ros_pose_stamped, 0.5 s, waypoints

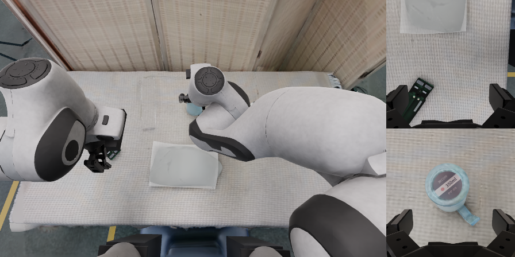R 579 -3 164, 41 7 -91, 12 -99 -2, 85. L 325 243 296, -3 0 -100, -100 1 3, 85. Camera 154 3 852, 40 1 -92, 3 -100 0
right_pose: {position: {x: 0.5790, y: -0.0026, z: 0.1640}, orientation: {x: -0.976, y: -0.055, z: -0.209, w: 0.023}}
right_gripper: {position: 0.0849}
left_pose: {position: {x: 0.3254, y: 0.2427, z: 0.2965}, orientation: {x: 0.705, y: -0.709, z: -0.011, w: 0.010}}
left_gripper: {position: 0.0850}

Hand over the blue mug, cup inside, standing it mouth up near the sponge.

right_pose: {position: {x: 0.5965, y: 0.0103, z: 0.1534}, orientation: {x: -0.971, y: -0.099, z: -0.215, w: 0.024}}
